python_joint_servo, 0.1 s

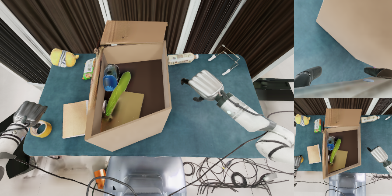R joints 52 -41 13 -101 -83 41 -4, 483 -178 323, 15 39 -91, 68 63 38, 70, tips -20 77 139, -29 136 148, -30 75 86, -44 80 72, -61 76 63. L joints -48 -38 11 -107 45 46 42, 396 483 214, 4 13 -99, 100 -7 3, 44, tips 8 87 132, 25 124 153, 27 75 91, 37 80 75, 56 79 69. Camera 201 -3 854, 42 0 -91, 0 -100 0
right.servo_j([0.908, -0.718, 0.234, -1.770, -1.449, 0.712, -0.077])
right.gripper.move(0.070)
right.move_thumb(-0.020, 0.077, 0.139)
right.move_index(-0.029, 0.136, 0.148)
right.move_middle(-0.030, 0.075, 0.086)
right.move_ring(-0.044, 0.080, 0.072)
right.move_little(-0.061, 0.076, 0.063)
left.servo_j([-0.840, -0.662, 0.199, -1.874, 0.791, 0.803, 0.733])
left.gripper.move(0.044)
left.move_thumb(0.008, 0.087, 0.132)
left.move_index(0.025, 0.124, 0.153)
left.move_middle(0.027, 0.075, 0.091)
left.move_ring(0.037, 0.080, 0.075)
left.move_little(0.056, 0.079, 0.069)

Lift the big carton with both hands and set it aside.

right.servo_j([0.987, -0.641, 0.260, -1.773, -1.461, 0.661, -0.136])
right.gripper.move(0.067)
left.servo_j([-0.958, -0.531, 0.192, -1.972, 0.782, 0.724, 0.790])
left.gripper.move(0.054)
left.move_thumb(0.008, 0.087, 0.133)
